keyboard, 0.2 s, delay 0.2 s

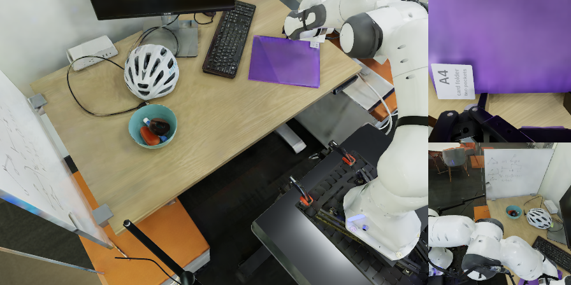R 374 985 1027, 3 96 27, -99 -1 15, 88. Camera 987, 1 89 46, 100 -1 0

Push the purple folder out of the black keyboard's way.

> d1 r1 s24 e3
